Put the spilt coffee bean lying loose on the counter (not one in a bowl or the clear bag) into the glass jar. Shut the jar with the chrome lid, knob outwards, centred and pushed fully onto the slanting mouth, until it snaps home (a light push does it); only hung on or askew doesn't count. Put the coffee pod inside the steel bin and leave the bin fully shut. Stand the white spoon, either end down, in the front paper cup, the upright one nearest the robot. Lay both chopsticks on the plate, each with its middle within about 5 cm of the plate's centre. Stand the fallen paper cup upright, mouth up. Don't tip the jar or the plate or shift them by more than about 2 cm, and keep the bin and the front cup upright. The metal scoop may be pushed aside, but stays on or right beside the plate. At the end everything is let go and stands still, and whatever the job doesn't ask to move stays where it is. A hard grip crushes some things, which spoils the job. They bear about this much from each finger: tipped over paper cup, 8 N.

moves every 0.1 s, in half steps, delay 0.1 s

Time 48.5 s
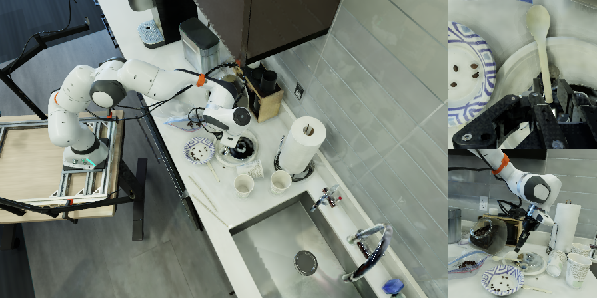C563 R507809428484594530589500545024e404710428

R496552526500476500500
R497560525498476499500
R501548516496482499500
R502540507495486496500
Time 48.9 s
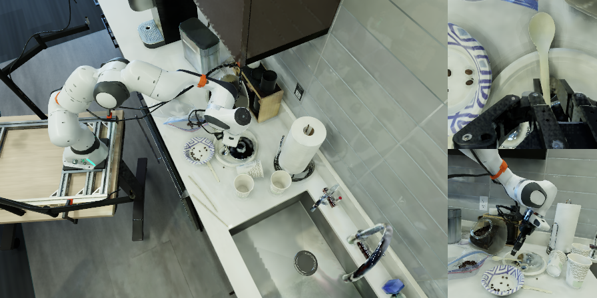C563 R505815433481593531585500553024e406712429

R504534501495490496500
R505522496494492495500
R505522496494496495500
R504522498494496495500
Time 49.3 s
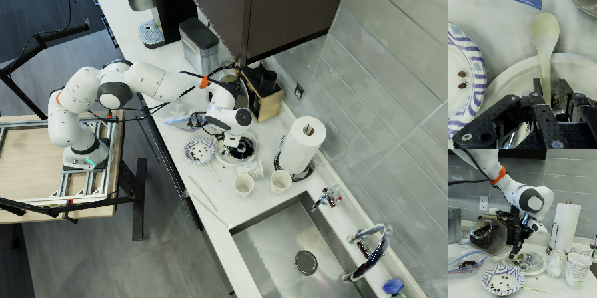C563 R505819434479593530583500556024e407714429

R501524498495496496500
R500526497495496496500
R500528497495498496500
R498528499495498496500
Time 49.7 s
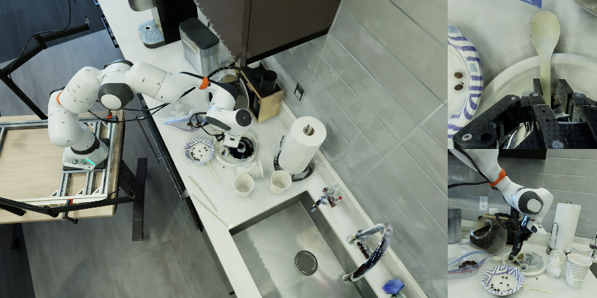C563 R505822435479593530582500557024e407715430

R498524499495498496500
R498518499495498496500
R498512496495498496500
R499508494495498496500
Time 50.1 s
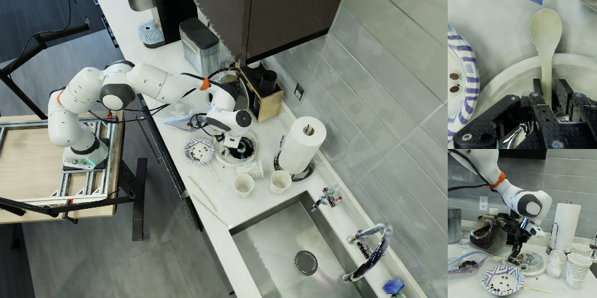C563 R505824436479593530582501557024e408716430

R499506494495498496500
R499506494495498496500
R498506496495498496500
R495504496
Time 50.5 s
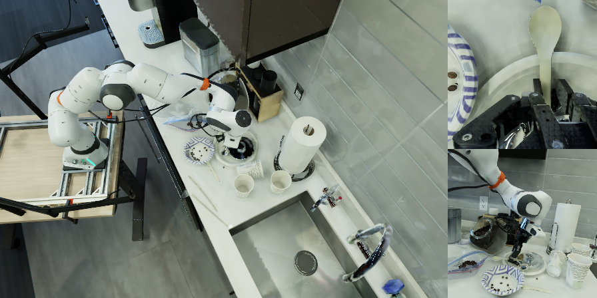C563 R505825436480593529582500557024e408716430

R494500495
R494496495
R496492495
R496492495
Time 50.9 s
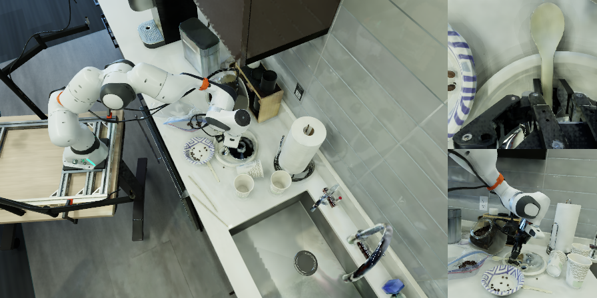C563 R505826435480594528582500558024e408716431

R497492498
R497496498
hold
hold
